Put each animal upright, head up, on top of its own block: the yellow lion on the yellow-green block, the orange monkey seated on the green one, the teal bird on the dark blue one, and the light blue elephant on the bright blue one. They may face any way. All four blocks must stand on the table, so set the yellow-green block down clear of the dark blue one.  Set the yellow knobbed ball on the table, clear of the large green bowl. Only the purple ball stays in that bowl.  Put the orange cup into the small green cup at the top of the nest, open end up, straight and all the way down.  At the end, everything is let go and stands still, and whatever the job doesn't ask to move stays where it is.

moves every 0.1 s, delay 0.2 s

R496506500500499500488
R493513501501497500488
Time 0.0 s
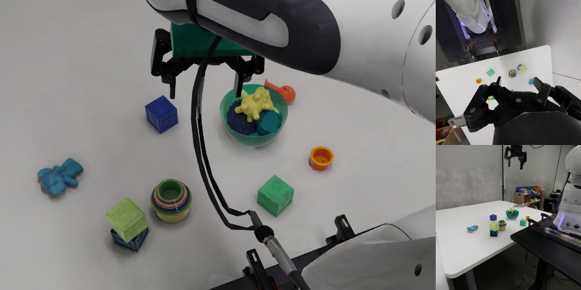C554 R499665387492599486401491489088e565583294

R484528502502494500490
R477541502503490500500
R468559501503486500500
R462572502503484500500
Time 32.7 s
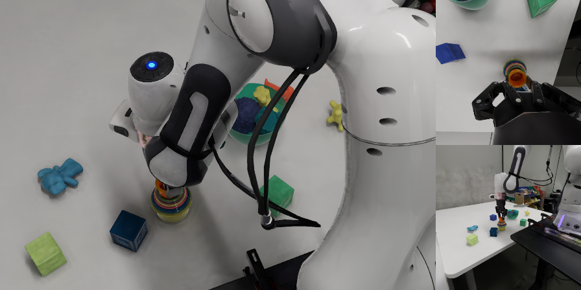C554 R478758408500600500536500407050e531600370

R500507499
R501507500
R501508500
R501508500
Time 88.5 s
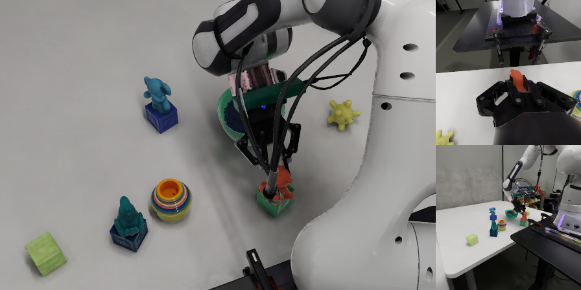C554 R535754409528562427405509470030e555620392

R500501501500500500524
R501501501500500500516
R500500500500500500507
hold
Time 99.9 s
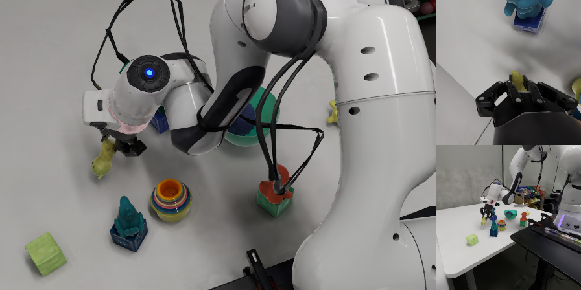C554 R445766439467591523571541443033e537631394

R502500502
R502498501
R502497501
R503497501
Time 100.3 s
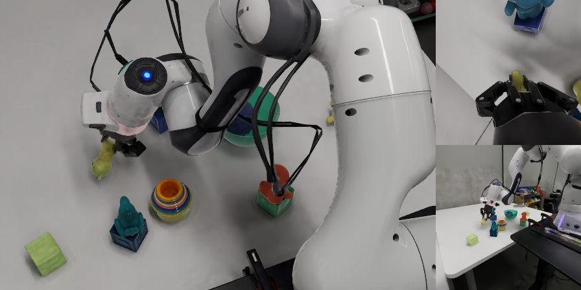C554 R445767439468591525572541443033e535631394

R503498500
R503499499
R502500498
R502500497
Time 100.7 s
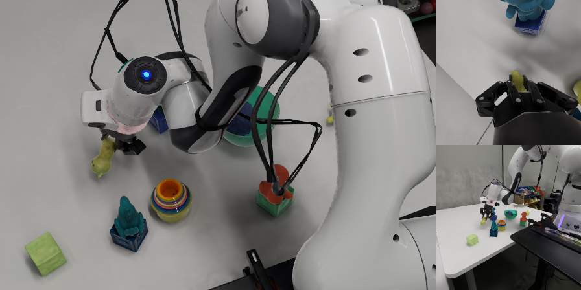C554 R445767440468591525571541443033e535630394

R502500497
R502500498
hold
hold
hold
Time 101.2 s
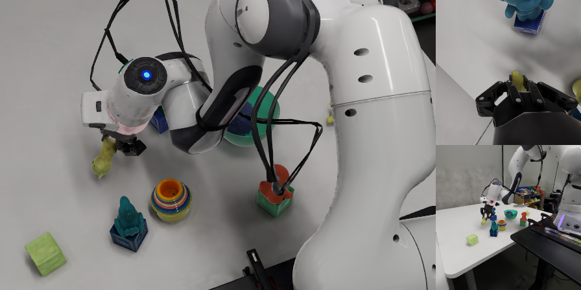C554 R445767440468591525571541443033e535630394

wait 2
R501503500
R501505500
R500510500
R499514500
R498517500
R496520500
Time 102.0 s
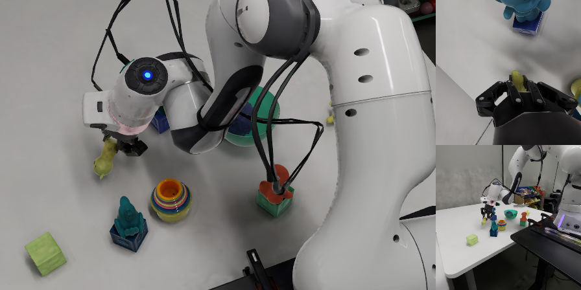C554 R446767440468591525571540443033e535630394

R494519500
R492517502
R491513503
R490510504
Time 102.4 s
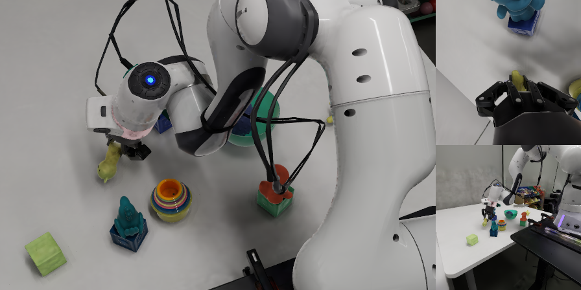C554 R448770439469592525572539443033e535631394

R490509504
R491508504
R491508504501500502540
R493508503500500501540
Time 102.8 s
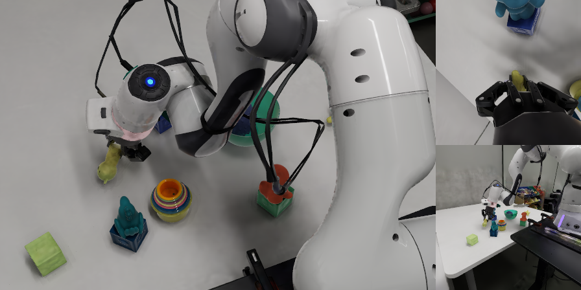C554 R448771439469592525572540443033e535632394

R494506502500500501540
R496504501500500501540
R498501500500500501539
R500499500500500500530
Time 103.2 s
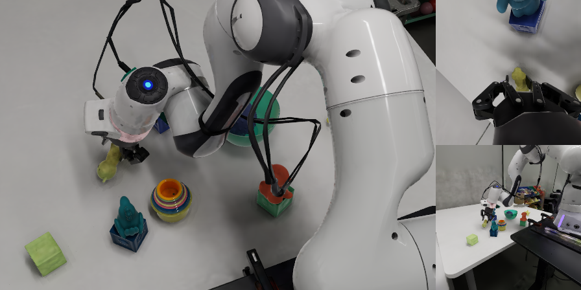C554 R446773440469591526571540443054e534634395

R501498500500500500521
R501497499500500500513
R501497499
R501498499
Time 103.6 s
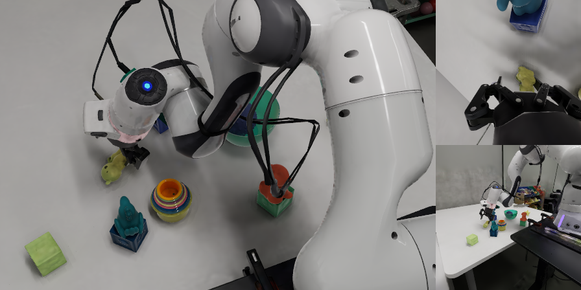C554 R445773440468591526571541443086e533635395

R501498499
R501498499
R501498499
R501498499
R501498499
R502498499
R502498499
R502498499
R502499498
R501499498
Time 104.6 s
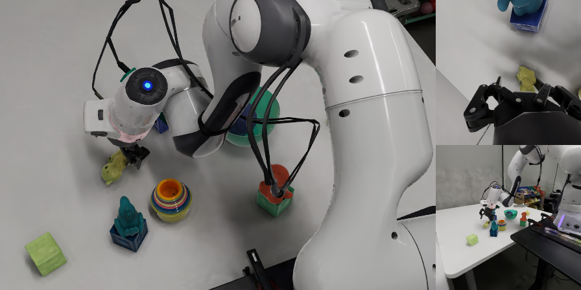C554 R445773440468591526571541443088e534635395

hold
hold
hold
hold
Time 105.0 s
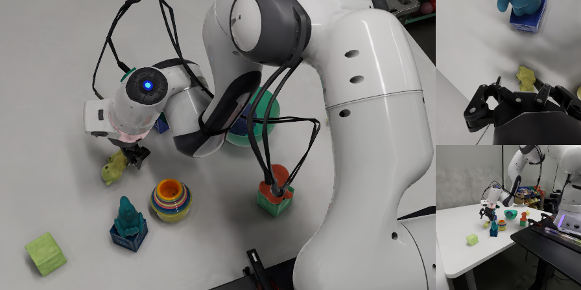C554 R446773440468591526571541443088e534635395

hold
R502497499
R504494497
R506482494501500496500
R507471492503499492500
R506461487507499483481
R504456481510498474481
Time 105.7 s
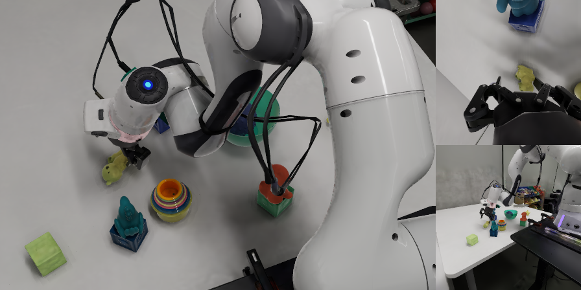C554 R446771439469592526571540442088e533632393

R500468474514497462484
R497482469516496454493
R496505471514495455500
R495524475511496458500
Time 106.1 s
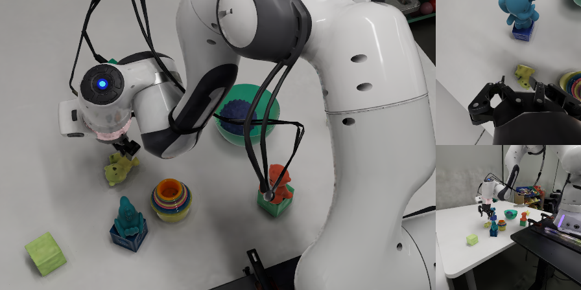C554 R447761435494593536579527445069e526621385

R498534489507497468500
R500541500503498476500
R503537507499499485500
R504529509496500491500
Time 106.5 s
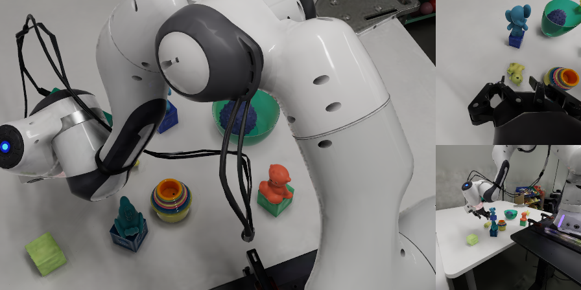C554 R445760426525583550586505449069e510621375

R503520508495500494500
R501513506496500495500
R501510502496500496500
R501511499495500496500
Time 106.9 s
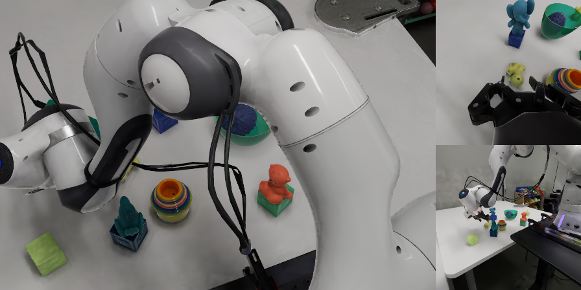C554 R445767428533578553586497450069e504629375

R500511497495500497500
R499509497496500498500
R499506498
R500502499
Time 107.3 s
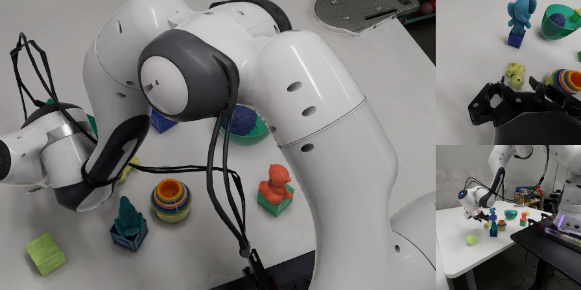C554 R446768429535579551586494450069e504631376

hold
R500498500
R500497500
R501498500
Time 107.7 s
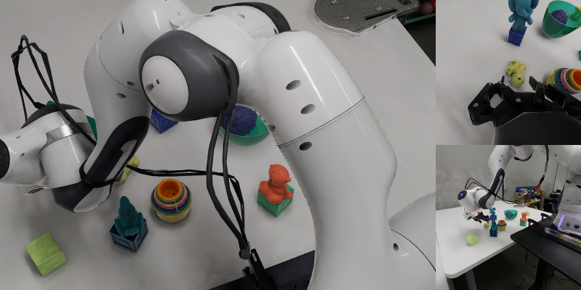C554 R445770428536580549586492450069e504633377

R501498499
R501498500
R501498500
R501498500
R501498500
R501498500
R501498500
R501498500
R501498500
R501498500
R501498499
R501499499
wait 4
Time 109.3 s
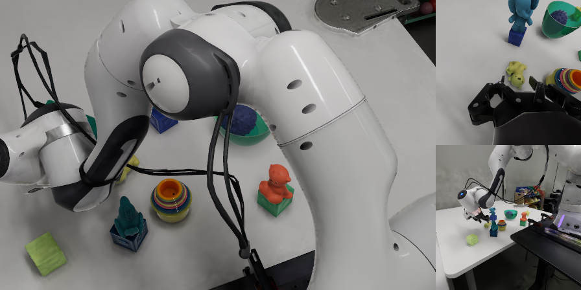C554 R445769428536580549586492450069e504632377

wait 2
R499501498502501497508
R498502496504503494508
R495504494505504491506
R491507493507505490500
R488512494507506490500
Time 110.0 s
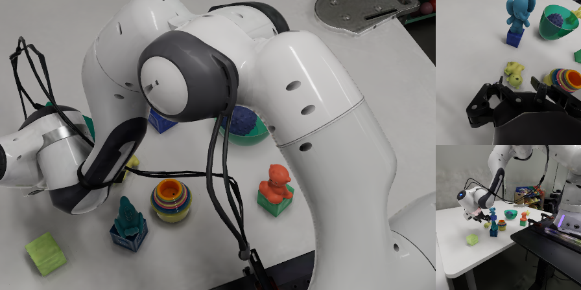C554 R447768427539577550585489449077e503633376

R489517495506506490500
R491518499504505494500
R493517503502504497500
R496515506501503499500
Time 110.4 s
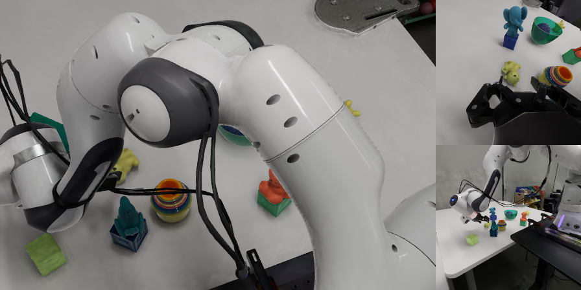C554 R445767423549569553582484445077e497637371

R498512507
R498510506
R497510504
R497509502
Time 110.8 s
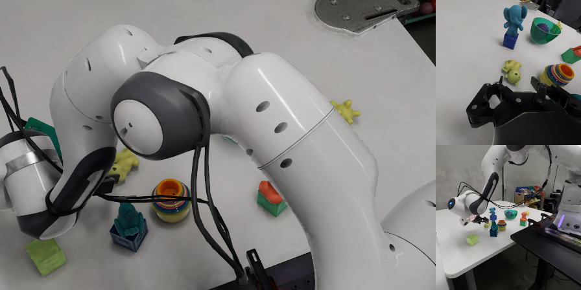C554 R444769424551567554581483444077e495641370

R498507501
R498504500
hold
R498499499
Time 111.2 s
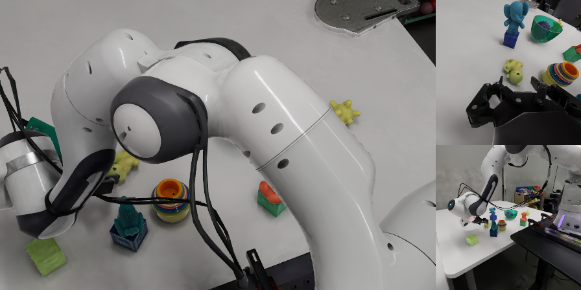C554 R444771425552567553580483443077e494643371

R499498499
R500498499
R501498499
R501498500
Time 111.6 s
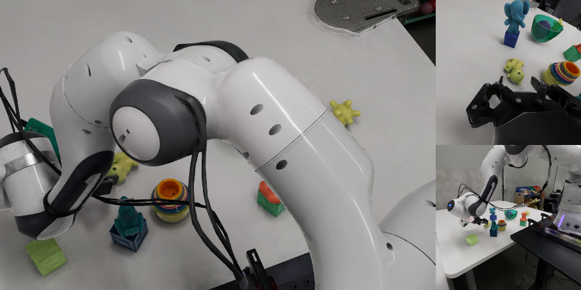C554 R443772425552567553580483442077e494644371

R501498500
R501498500
R501498500
hold
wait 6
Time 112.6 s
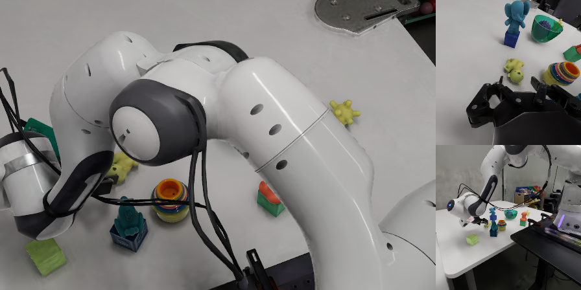C554 R443772425552567553580483443077e494644370

R502500499
R502500498
R501500498
R501500499
hold
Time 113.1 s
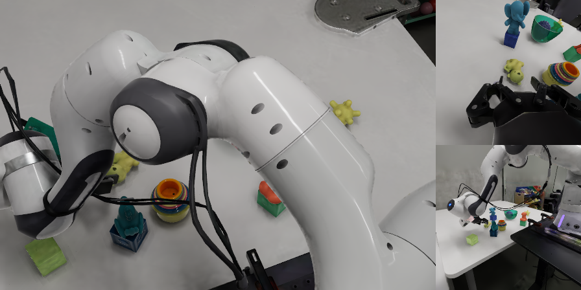C554 R444771425552567553580483443077e494644371

hold
hold
hold
hold
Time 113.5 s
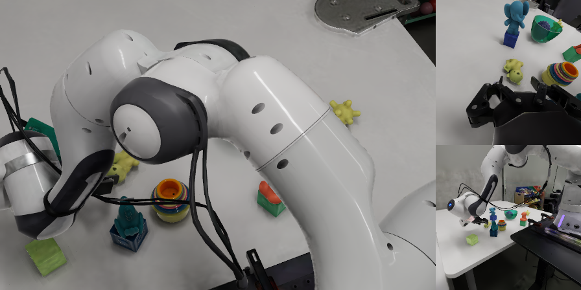C554 R444771425552567553580483443077e494644371

R501503502500501501500
R503506504
R506511507500501503500
R509516510500501503500
R510520512501501504500
R510522514502501504500
R506520513502500504500
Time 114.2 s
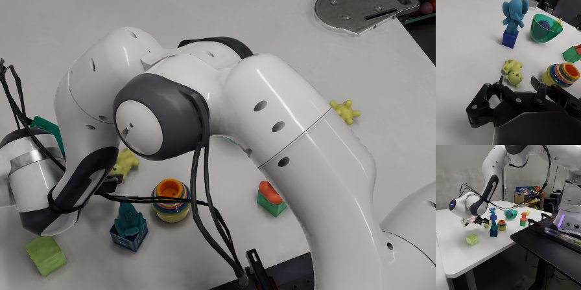C554 R446772426553568551579482442077e495644372

R502518511502499503500
R498515508502499503500
R496512506503499502500
R495511505503499502500
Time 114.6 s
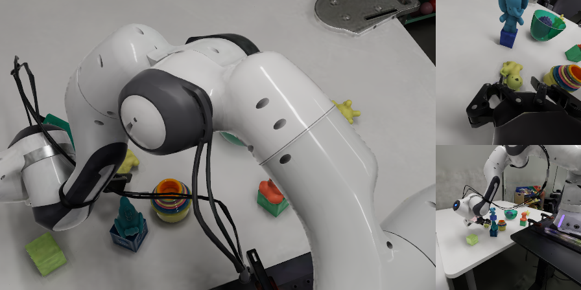C554 R450776428553569550579483441077e497644374

R494510506503498502500
R494510506503498502500
R494510506503498502500
R495509505503499502460
R496507504502500501460
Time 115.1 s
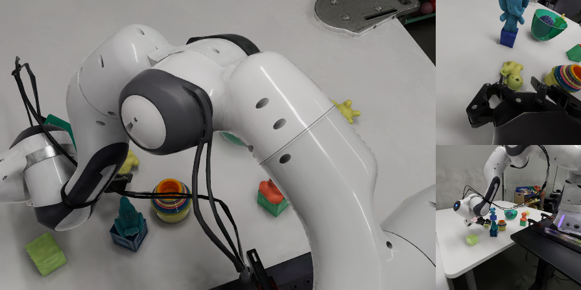C554 R450776429552569550579483441077e497645374

R496503503501500501460
R496501502501500501460
R498499501500500500460
R499499501500500500460
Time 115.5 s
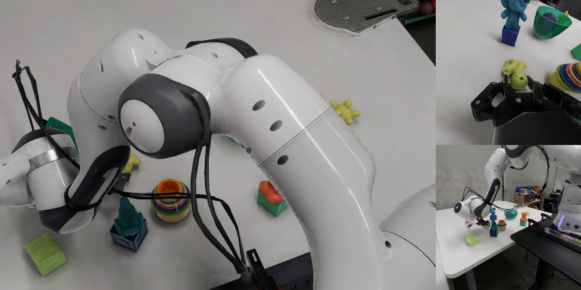C554 R449779429551569552580485441053e496646374

R500499500500500500460
R501499500500500500460
hold
hold
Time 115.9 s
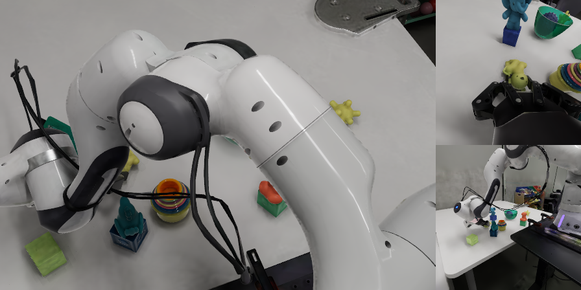C554 R449779430550569552580486441051e496646374

R502496498
R503493496
R501484493503504505490
R499474490507508510490
R496463484512514518490
R493454478516518524490
R491451471520523531490
R490451465522525535490
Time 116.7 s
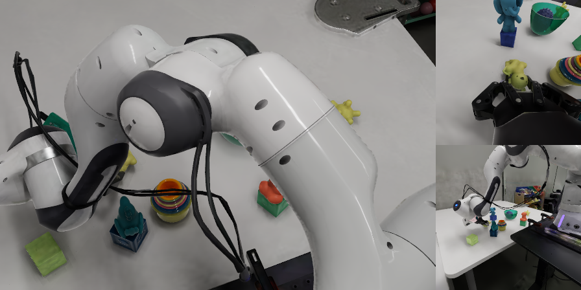C554 R446775429547570553574501433051e496642373

R489455461522527537490
R489459458521528538490
R488464457520529540490
R487467457519530540490
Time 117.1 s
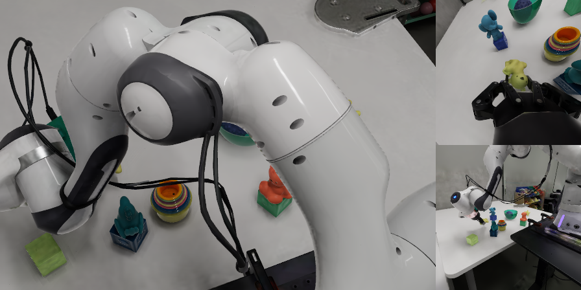C554 R439764420536573558546540421051e498630369

R487470457518530541490
R486472457517530542490
R485475457515530542490
R485478456513529543490
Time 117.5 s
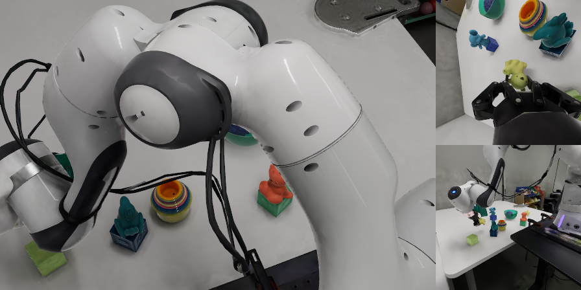C554 R433757410526574562504564423051e498622363

R484480457511529543490e500477471
R484482457510529544490e499480471
R484485459509528543490
R485489461508527542490
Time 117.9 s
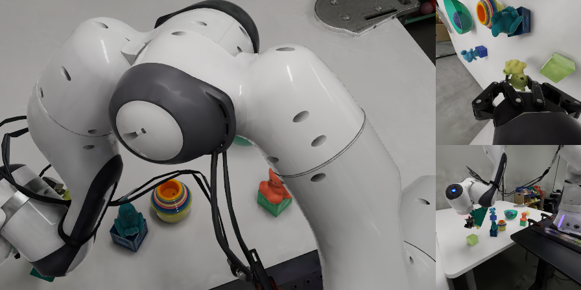C554 R424753395511573568446562443051e496617355

R489494468506523536490
R493498475505519530490
R498500486504513520490
R501502494503509513490
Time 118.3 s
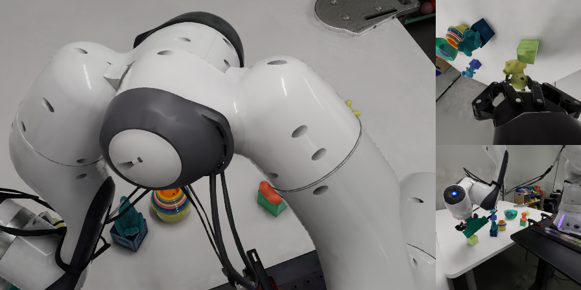C554 R416752382500570571412534466051e493616348

R504502500502505506490
R505501502502503503490
R505499503
R505498502
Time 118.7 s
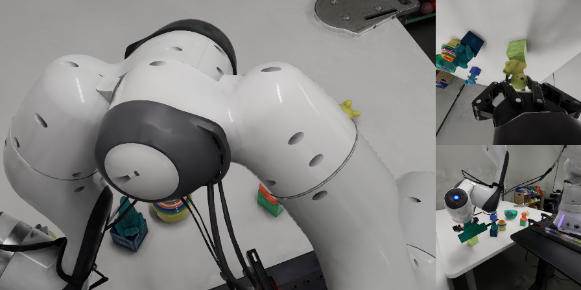C554 R415753379496569572406521475051e492616346

R505498501
R505498501
R505498501
R505498501
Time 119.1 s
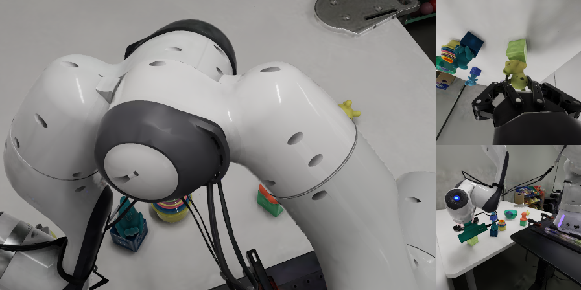C554 R415753379496569573405520476051e492616346

R503498500
R502498500
R501498499
R500498499
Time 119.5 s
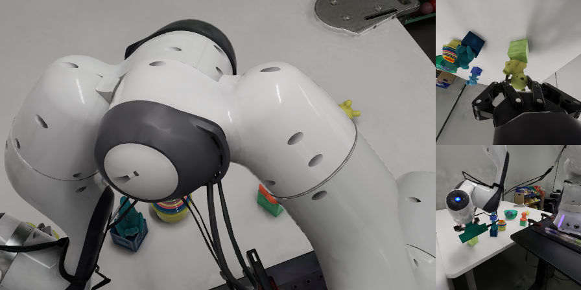C554 R416753380497568573405521477051e492616346

R500498499
R500498499
R500498500
R500498500
R500498500
R500498500
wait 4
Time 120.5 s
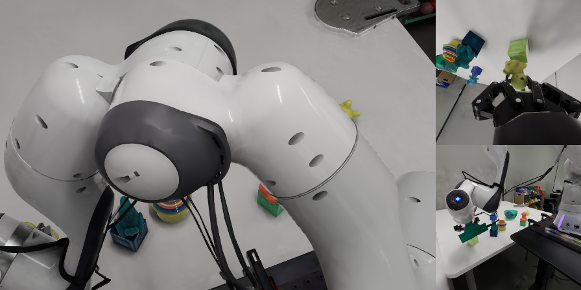C554 R416752379497567574405521477051e492616346

hold
R501502500
R500503500
R500506501499500499490
R500509501
R500512501
R499515501498500499490
R499515501
R498515502
R497513502
R496512502
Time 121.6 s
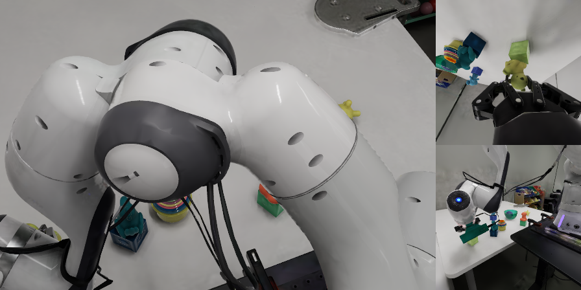C554 R417754379497568574405522476051e492616346

R495511502
R495510502
R495509502
R495508501
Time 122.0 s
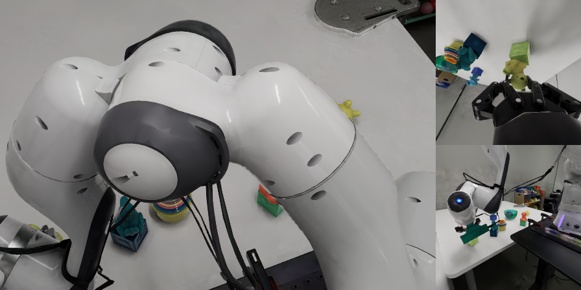C554 R418754379497568573405522476051e492617346

R496505500499500501527
R497502500499499501527
R498500499499499500527
R499499500500500500521
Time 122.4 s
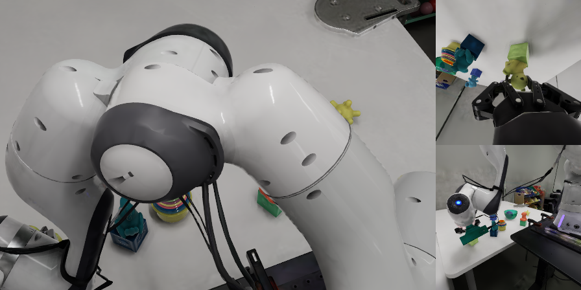C554 R417757380498568573405522477051e491619347

R501499500500500500512
hold
hold
R502499499
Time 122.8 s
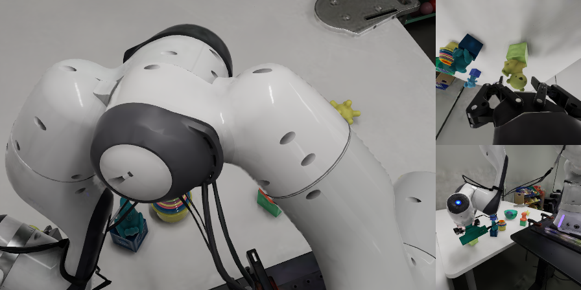C554 R416757380497569573405521476078e491619347

R502499499
R502499499
R502499499
R502499499
R502499499
hold
hold
hold
R500498500
R500498500
R500498500
R500498500
R500498500
R500498500
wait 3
